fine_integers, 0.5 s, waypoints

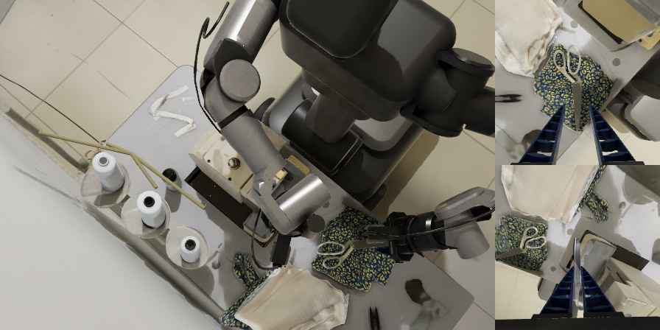R 341 113 187, 1 1 -100, 45 -89 0, 11. L 206 325 115, 29 -31 -90, -73 -68 0, 39. Camera 533 153 1410, -20 -17 -97, -64 77 0
34102,11336,18651,-30519,-7324,-200,1051,20571,32545,11504,26623,-11601,5936,3923

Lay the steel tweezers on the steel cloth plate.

34704,10204,16659,-30508,-7348,-226,0,20559,32566,11487,26626,-11607,5929,4032
